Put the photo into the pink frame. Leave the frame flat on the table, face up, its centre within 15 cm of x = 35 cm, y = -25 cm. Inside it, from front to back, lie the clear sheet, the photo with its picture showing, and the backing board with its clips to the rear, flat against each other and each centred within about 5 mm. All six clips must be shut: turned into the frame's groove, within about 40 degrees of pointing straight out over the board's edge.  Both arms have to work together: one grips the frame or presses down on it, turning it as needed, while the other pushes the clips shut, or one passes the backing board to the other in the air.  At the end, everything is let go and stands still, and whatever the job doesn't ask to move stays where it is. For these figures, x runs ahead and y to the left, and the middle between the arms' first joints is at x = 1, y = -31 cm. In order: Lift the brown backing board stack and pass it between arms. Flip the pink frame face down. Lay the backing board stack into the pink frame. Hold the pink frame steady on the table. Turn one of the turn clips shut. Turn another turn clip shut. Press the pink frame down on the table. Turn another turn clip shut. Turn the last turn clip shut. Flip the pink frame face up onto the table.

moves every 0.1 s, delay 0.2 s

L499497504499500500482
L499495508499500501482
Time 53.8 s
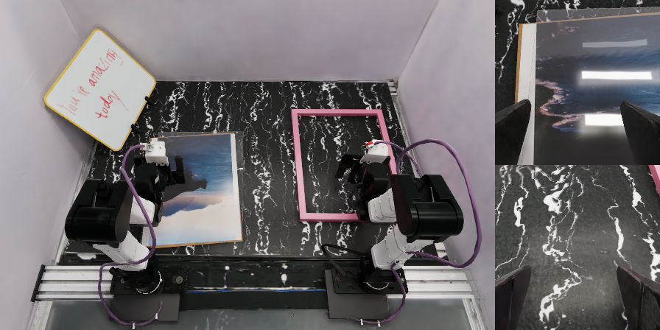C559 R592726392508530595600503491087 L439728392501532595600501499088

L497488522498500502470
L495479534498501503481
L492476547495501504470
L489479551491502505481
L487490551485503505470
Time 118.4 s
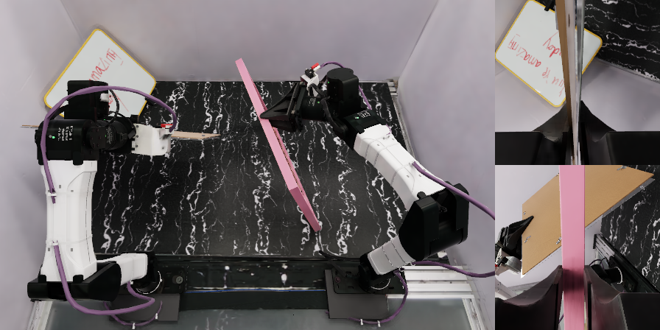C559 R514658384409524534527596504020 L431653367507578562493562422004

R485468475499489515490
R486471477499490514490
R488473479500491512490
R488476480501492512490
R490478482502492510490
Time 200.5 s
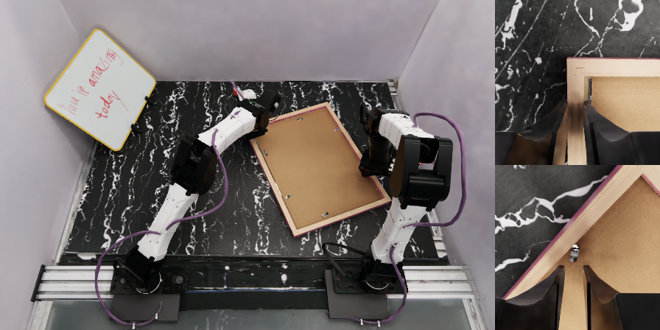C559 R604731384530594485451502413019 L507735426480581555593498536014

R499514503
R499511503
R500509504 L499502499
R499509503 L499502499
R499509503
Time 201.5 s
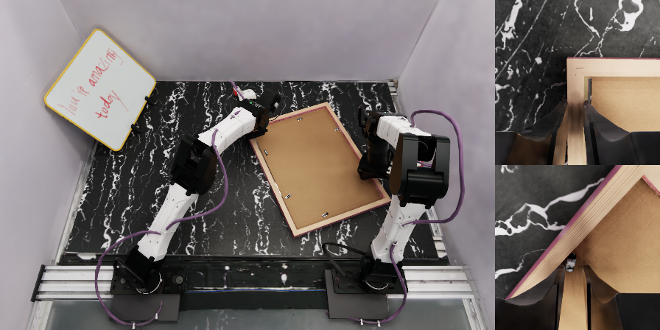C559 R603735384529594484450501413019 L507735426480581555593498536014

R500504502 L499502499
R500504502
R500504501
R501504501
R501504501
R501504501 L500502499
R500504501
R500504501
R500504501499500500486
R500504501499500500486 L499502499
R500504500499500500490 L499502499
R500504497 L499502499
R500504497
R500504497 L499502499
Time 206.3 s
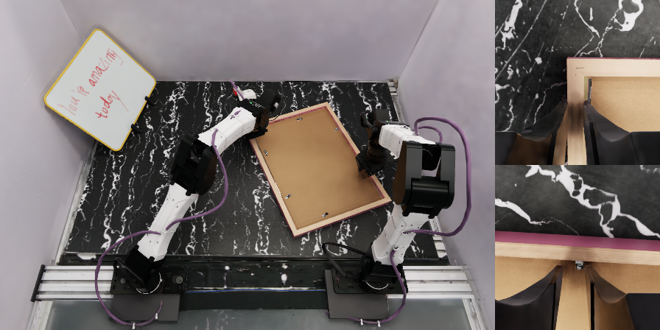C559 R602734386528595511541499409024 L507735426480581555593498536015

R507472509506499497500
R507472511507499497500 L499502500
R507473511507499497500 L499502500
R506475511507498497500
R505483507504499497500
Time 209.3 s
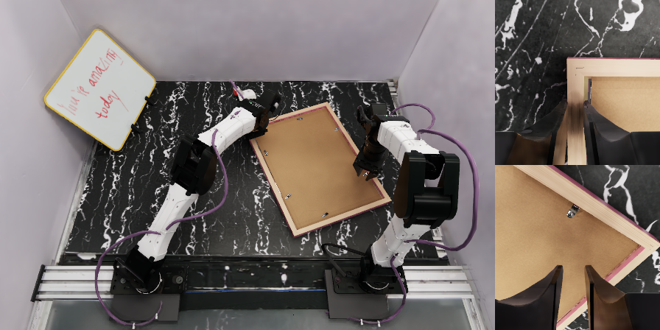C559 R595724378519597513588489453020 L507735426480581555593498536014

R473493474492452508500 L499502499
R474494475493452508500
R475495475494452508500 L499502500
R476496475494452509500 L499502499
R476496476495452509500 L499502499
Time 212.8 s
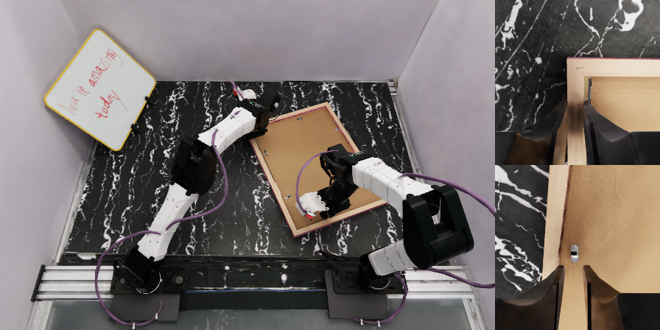C559 R564729349470594483449499586020 L507735426480581555593498536015

R502501499 L499502499
R502501499
hold
L500502499
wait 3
R498505500500505500500 L499502500
R495508499500509500500 L499502500
R494510499500511500500
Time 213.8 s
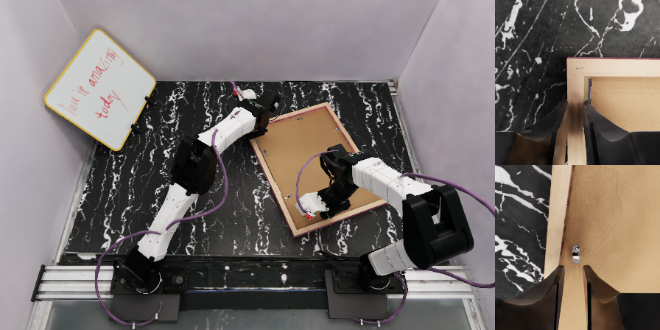C559 R564730349470594482449500586020 L507735426480581555593498536014

R494510502501510500500 L499502499
R495509505502507501500
R496509506503505501500
R497511505502503501500 L500502499
R498513505 L500502499
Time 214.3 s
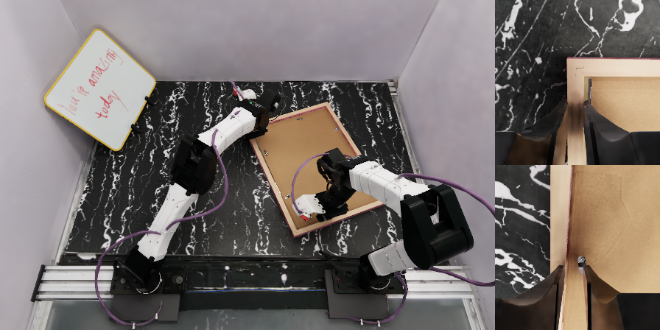C559 R563732347470594483457503590020 L507735426480581555593498536014

R498513505 L500502499
R498513504 L499502500
R497513505
R498513505
R497513504
R497513504 L500502499
R498513505
R498513505
R497513504
R497513504 L499502499
R498513504
R498513505
R498513504
R497513505502500501486 L499502499
R497513504502500501486 L499502499
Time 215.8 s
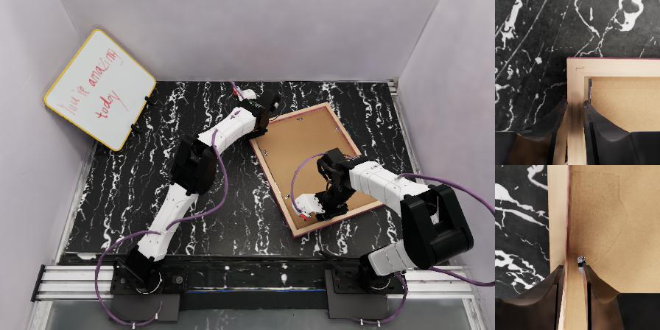C559 R563732347470594483458503591020 L507735426480581555593498536015

R497513506503500502491 L499502499
R495513511505500503500
R494513511506499503500 L499502499
R494513511506499503500
R494513512505506503500
R494512512505513502500
R494512512505520502500 L500502499
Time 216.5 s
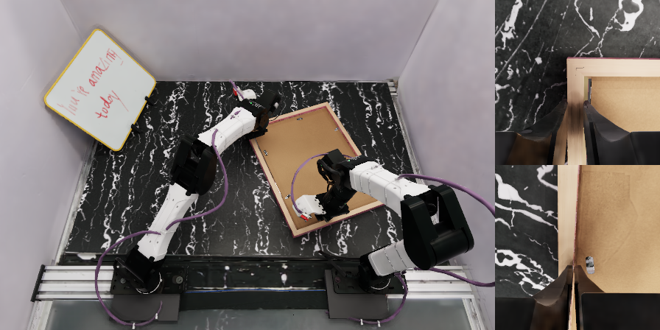C559 R564732345471594481459506591003 L507735426480581555593498536015

R494512512505523502500 L500502499
R495512512505525502500 L499502499
R495512511504526502500
R496512510504526502500
R497512510503526501500
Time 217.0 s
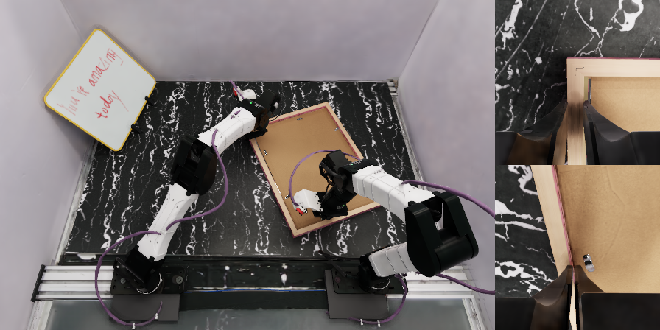C559 R563732346467594491483504598003 L507735426480581555593498536015

R497512509503526501500
R498512508502527500500 L500502499
R498512507502527500500
R501505506501528499500
R501505504501528499500
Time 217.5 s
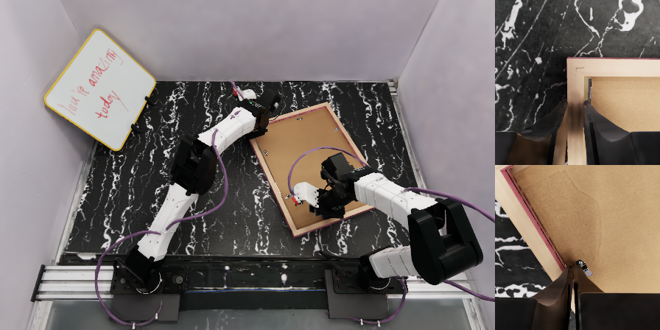C559 R562734348465594502511502599002 L507735426480581555593498536015

R501505504501529500500 L499502500
R501504503500529500500
R502504503500529500500 L499502500
R502504502500529500500
R502504502500529500500
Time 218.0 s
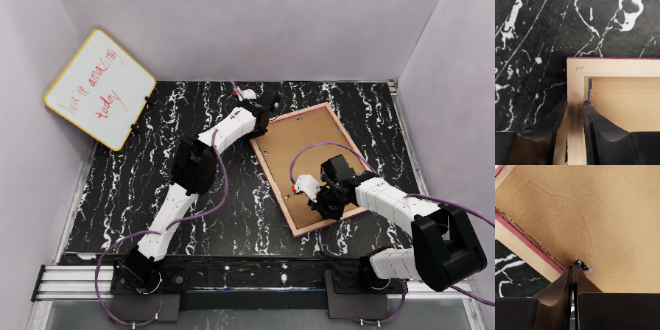C559 R562734348468594513541502591002 L507735426480581555593498536015

R502504502500529500500
R502504501500529500500
R502504501500529500500
R502504501501529500500
R502504501500529500500
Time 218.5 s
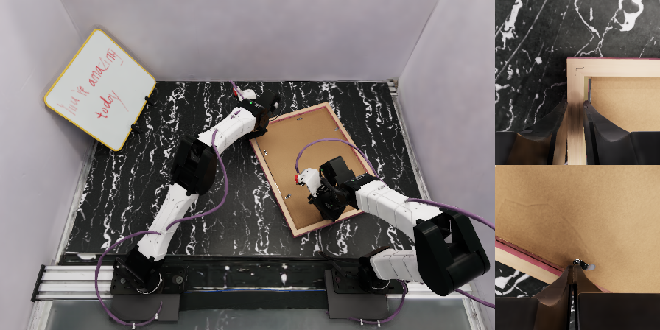C559 R562734349474594522566501575002 L507735426480581555593498536015

R503504501500529500500
R503504501500529500500
R503504501501529500500
R503504501501529500500
R503503501501529500500
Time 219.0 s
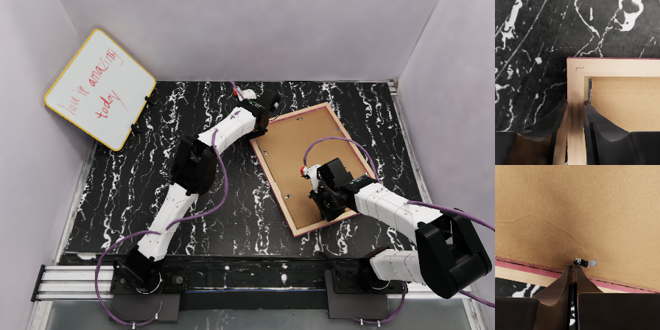C559 R562734349482594528585502552002 L507735426480581555593498536015

R503503501501522500500
R503503501501515500500 L500502499
R503503502502509500500
R503503502502506499500
R503503502502505499523 L499502499
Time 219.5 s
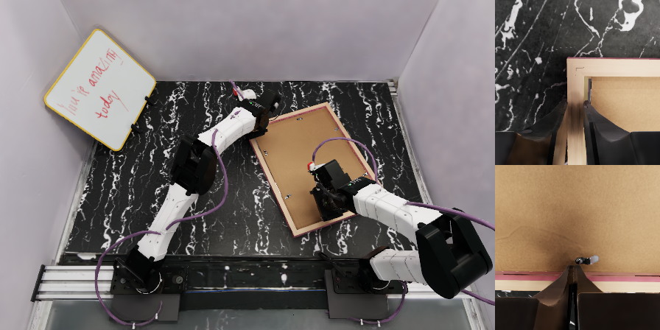C559 R562734349487594530594503533002 L507735426480581555593498536015

R503503502502504499523
R505503502502503498516 L499502499
R509504503502503496500
R509503503502502496500
R509503503502502496500
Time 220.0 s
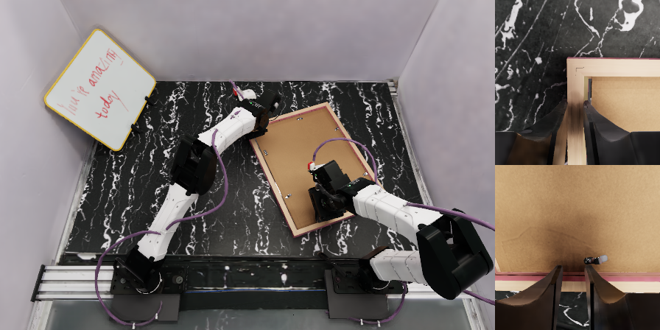C559 R560734349485594531595505531024 L507735426480581555593498536015

R509503503502502496500
R509497504502502496500 L499502499
R509491504502502496500 L499502499
R508481504501502496500
R507471504501501496500
R504471504
R502477504 L500502499
R499483507
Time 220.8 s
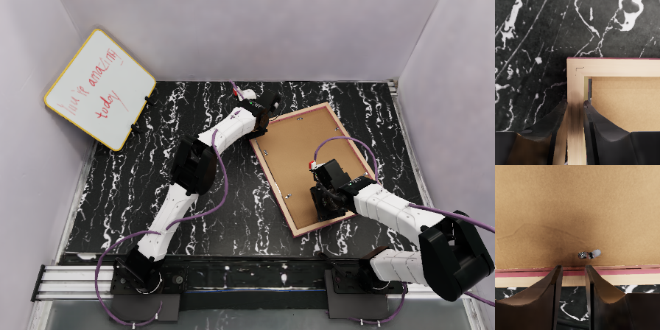C559 R562731348489595530596501530024 L507735426480581555593498536015

R497485510504500502500
R494484514506500503500 L499502500
R493484516507500503500 L499502500
R494485515506500503500 L499502500
R496490511505500502500
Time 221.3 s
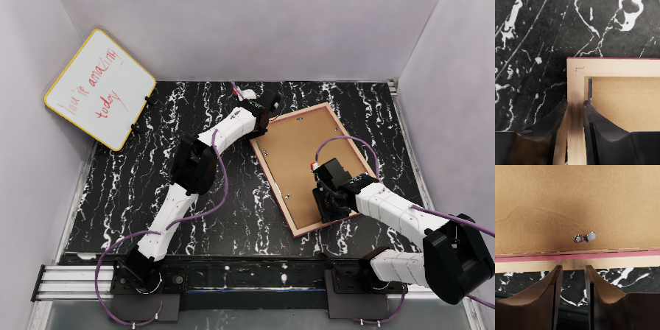C559 R563730347491596528596501529024 L507735426480581555593498536015

R498496506 L500502499
hold
hold
L499502500
L499502500
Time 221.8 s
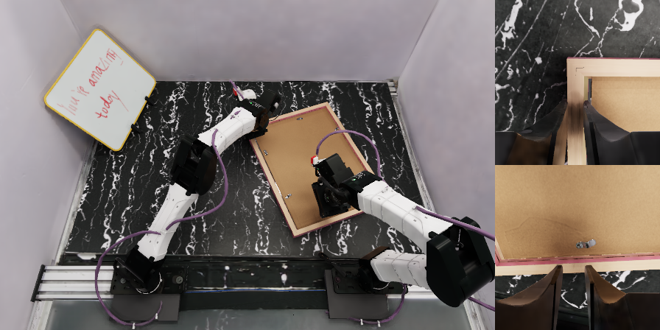C559 R562727349489594532596501529024 L507735426480581555593498536015

R500499501500496500500 L499502500
R501497500499493499500
R503494498497485497500
R503491496496478496500
R504490493494469495500
R505492489491462494500
R505496487490458494500 L500502499
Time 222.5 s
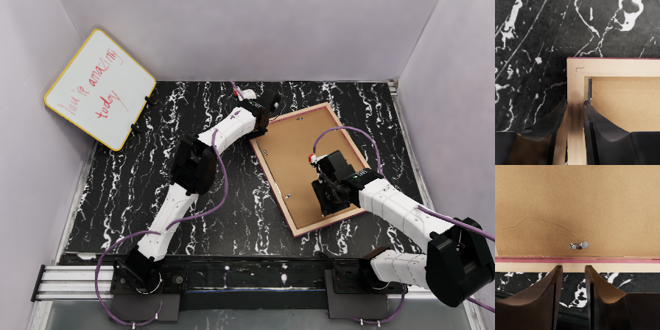C559 R563724351488594532590497543024 L507735426480581555593498536015

R505498486489455495500
R503500487490454496495
R502501487490453498495 L499502500
R499502489491453500500 L499502500
R497503489491453502500
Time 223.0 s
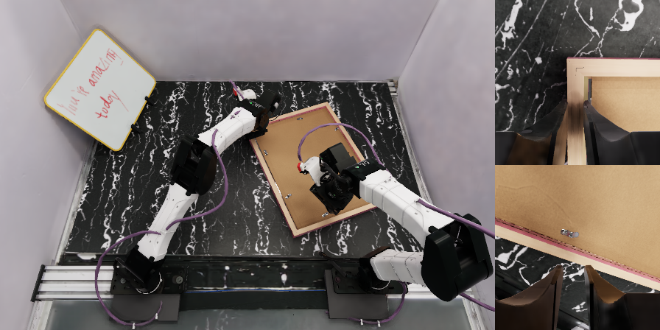C559 R566722351484597519560494580020 L507735426480581555593498536015

R495505490492453504500
R493506491493452505500
R491510491494452507500
R489512491494453509500
R487516491495456510500
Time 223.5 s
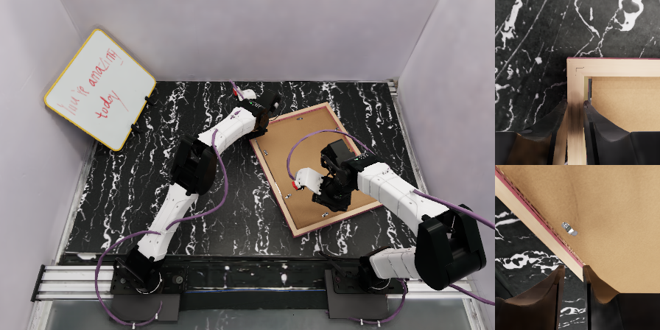C559 R567723351479598506517498599020 L507735426480581555593498536015

R487518491495460511500
R487517490495468510500
R489516488494476509500
R491512487494485508500
R493510485494491506500
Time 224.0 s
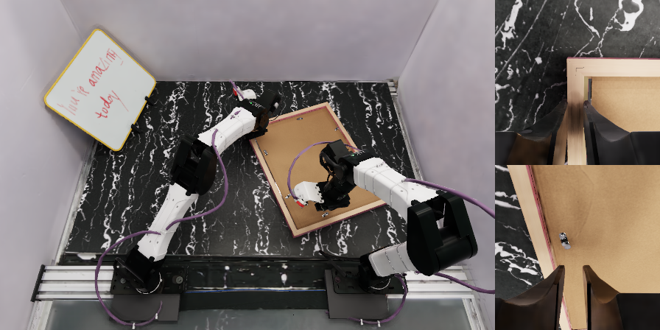C559 R565727353473596494469497595020 L507735426480581555593498536015

R495508484493495505500
R495508482492497504500
R496508481491498504500
R496508481491499504500 L500502499
R497508483492499503500
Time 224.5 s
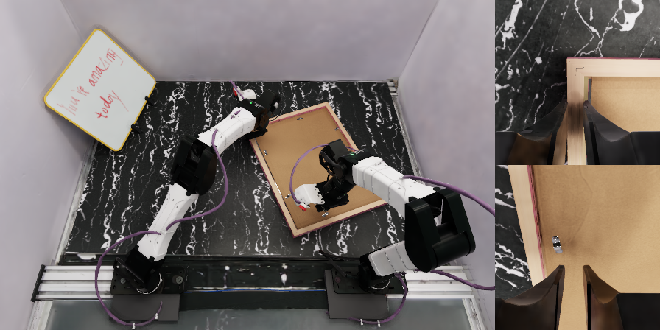C559 R564728354471595493462495592020 L507735426480581555593498536015

R498506487494500502500
R500502491496500501500
R500500495
R501500497 L499502500
R501500498 L499502500
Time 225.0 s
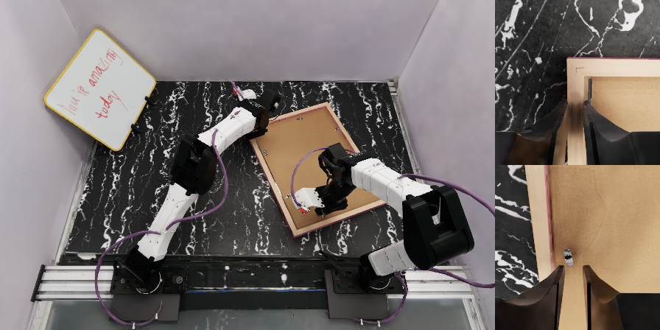C559 R563730350468594487461499592020 L507735426480581555593498536015

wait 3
L500502499
R500504500
R500508499 L499502499
R499509499 L499502500
R498509502 L499502500
R497509505
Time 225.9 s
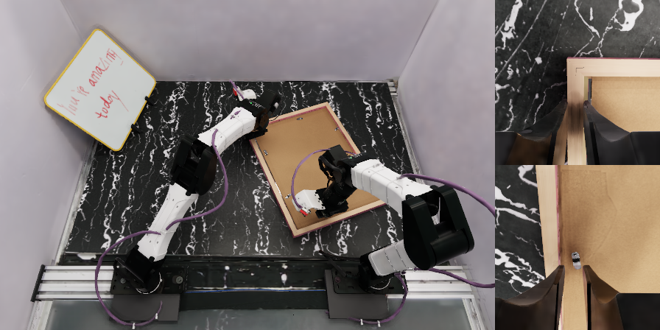C559 R563731348468594485461502592020 L507735426480581555593498536015

R498508507
R498510506
R498512505
R498513505
R498513505
R498513505
R498513505
R498513505
R498513505
R498513505
R498513505
R498513505
R498513505
R498513505
R498513505
R498513505
R498513505
R498505507 L500502499
R497496508
R497496508
R497497508
R497500509
R497503509
R497505509
R497508509 L499502500
R497511508
R497513508
R497513508
R497513508
R497513508
R497512508
R497512508
R497512508
R497513508
R497513508
R497513508
R497512508
R497512508
R497512508
R497513508
R497513508
R497501508
R497489508
R497490508
R497491509
R497492510
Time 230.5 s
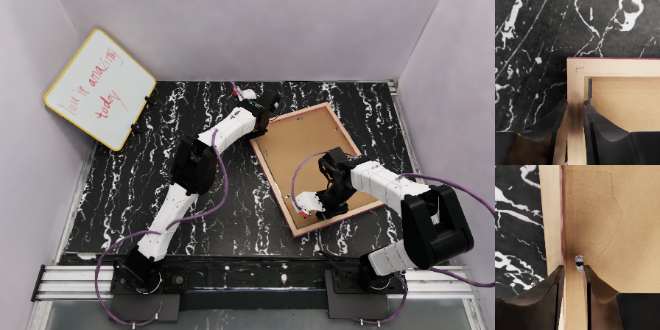C559 R563732348468594484461502592020 L507735426480581555593498536015

R496492510503500500500
R496492510503500500500
R496492510503500501500
R497494509503501500500
R499497505
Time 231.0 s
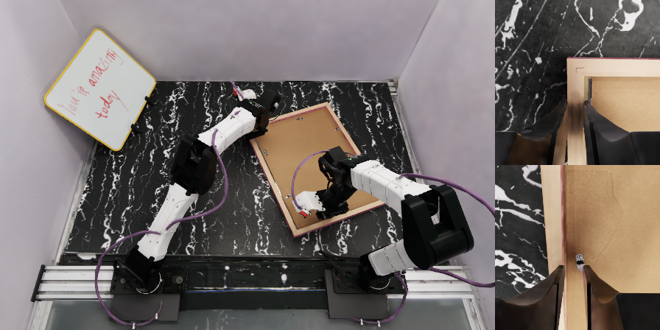C559 R563731349468594485461501592020 L507735426480581555593498536015

R500499502
hold
hold
hold
hold
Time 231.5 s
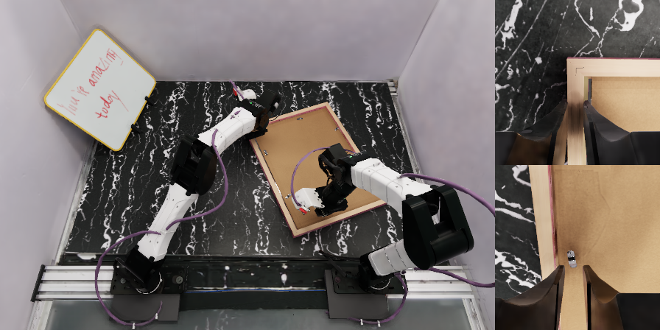C559 R563730350468594486462500593020 L507735426480581555593498536015

R500502502
R499503503
R499505503
R498507504
R498507504
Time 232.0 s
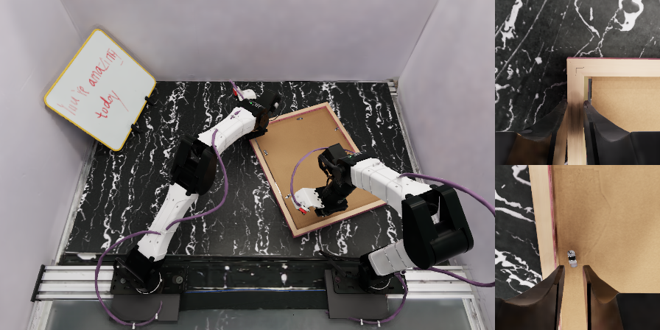C559 R563730350469594486462501593020 L507735426480581555593498536015

R498508503
R499509501
R500511499
R502513496
R503516493
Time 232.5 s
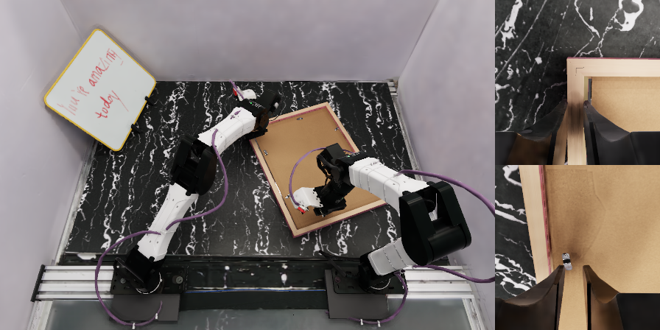C559 R562731352468594488462499593020 L507735426480581555593498536015

R504516492
R503514493
R502511494
R503509494
R503508493
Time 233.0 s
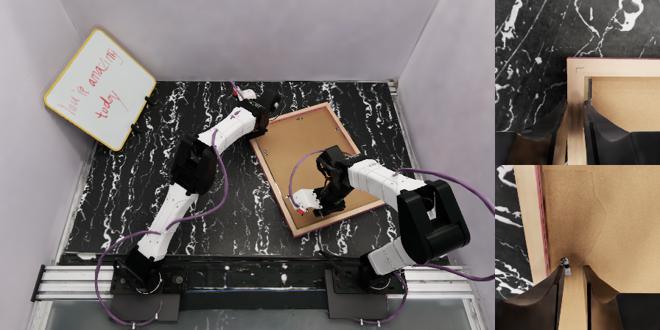C559 R562734352468594488462499593020 L507735426480581555593498536015

R503508492
R503508492
R503507493
R503507493
R503507492
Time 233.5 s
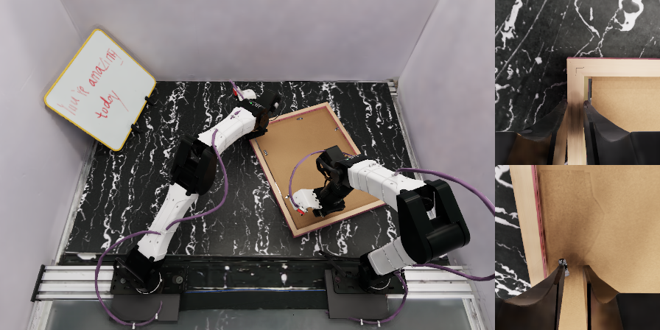C559 R562734352468594489462498593020 L507735426480581555593498536015

R503507493
R503507492
R503507492497499499500
R503507492
R503507492497499499486
R503507492497499499486
R503507494498499500491
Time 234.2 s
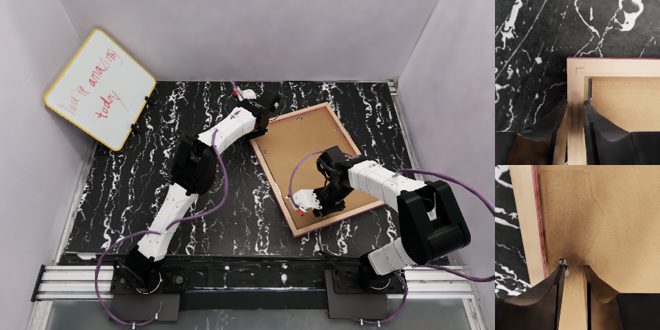C559 R562734351468594488462499593015 L507735426480581555593498536015

R500506499
R500506499
R500506499
R501506499500507500500
R501506498500514501500
R501506498500521501500
R501506498499524501500
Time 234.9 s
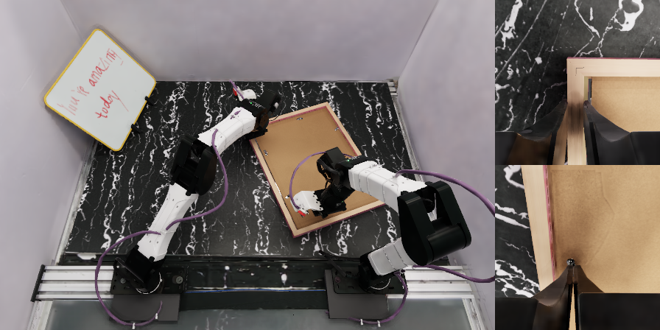C559 R563734350468594488466500594002 L507735426480581555593498536015

R501506498498526500500
R501506498497527500500
R501506498497528500500
R500506497498528500500
R500506497498528500500
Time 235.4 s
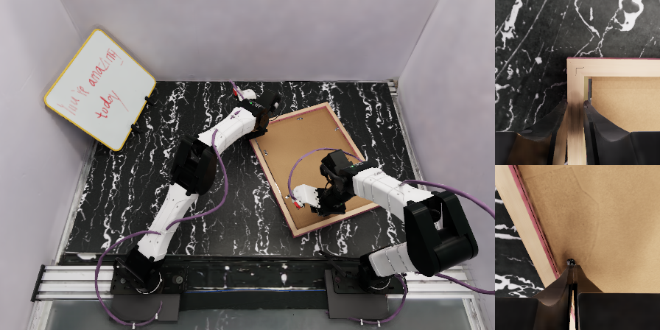C559 R563734350465594499495499600002 L507735426480581555593498536015

R500506498498528500500
R500506498497528501500 L500502499
R500505498497528501500
R500505498498527501500
R500505498498527501500 L499502500
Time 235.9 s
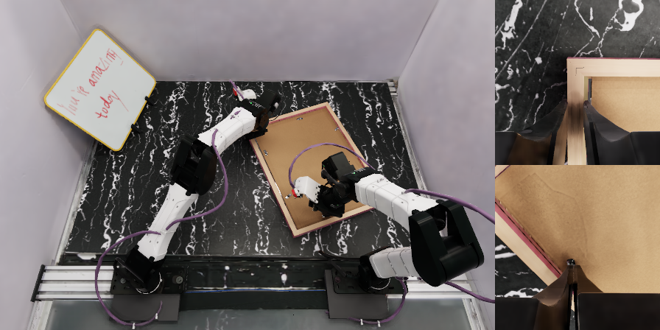C559 R563734350467594510527499596002 L507735426480581555593498536015

R500505498498527501500 L499502500
R500505498498528501500
R499505498498528501500
R499505498498528502500
R499505498498528502500
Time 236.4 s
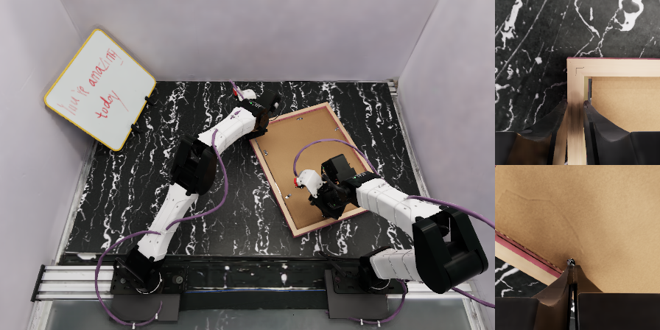C559 R563734350472594520555499583002 L507735426480581555593498536015

R499505498498528502500
R499505498499528502500
R499505498499528502500
R499505498499528502500
R499505499499528502500
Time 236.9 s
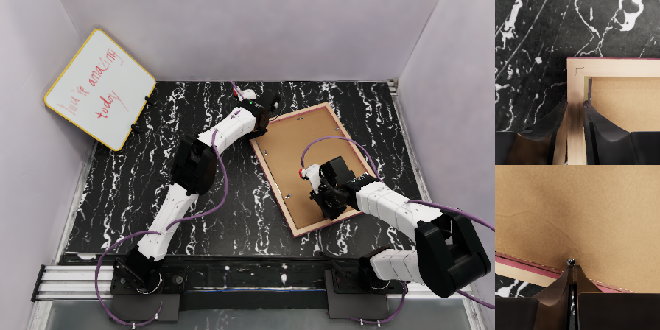C559 R563734350480594528579499562002 L507735426480581555593498536015

R499505499499528502500
R499505499499528502500
R499505499499521502500
R498505499499514502500
R498505499499508502500
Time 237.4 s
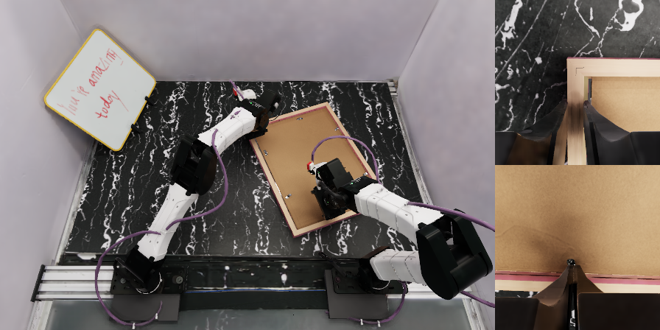C559 R564734350489594532594499535002 L507735426480581555593498536015

R498505499499504502500
R498505499499502501523
R497505499500501501523
R497505498499501502518
R496503499
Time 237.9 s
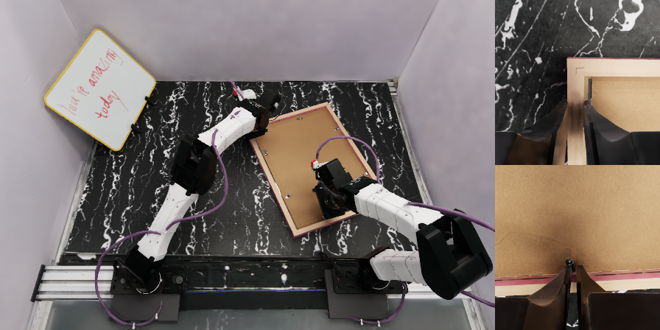C559 R564734350491594533596499529023 L507735426480581555593498536015

R496502500
R496502500
R496502500
R496496500
R496490501
R496480501
R496469502
R496470502
R498475504
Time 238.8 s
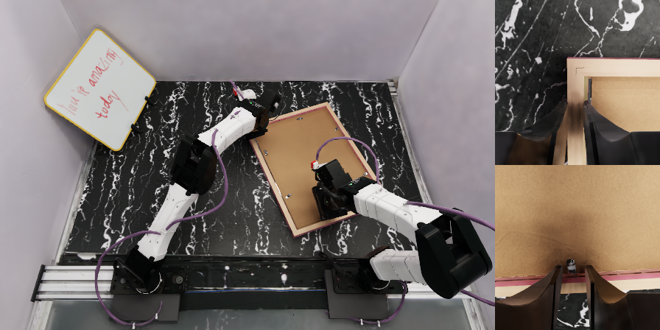C559 R563733350491595531596500528024 L507735426480581555593498536015

R499482505
R499486506
R497485509504500501500
R497485511505500501500
R497486511505500501500
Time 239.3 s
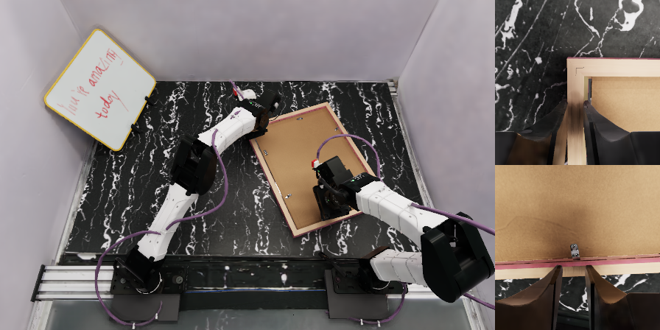C559 R564731348491595528596501528024 L507735426480581555593498536015

R498490508504500501500
R500495504
hold
hold
hold
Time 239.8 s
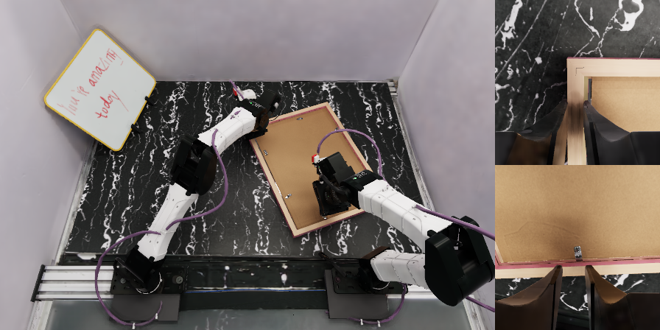C559 R562727350489594532596502528024 L507735426480581555593498536015

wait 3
R501486501 L496493497
R501471500 L493485494500499501490
R501473500 L488485489500497501490
R502483498 L483486484500495501490
R505498493 L479486481500494501490
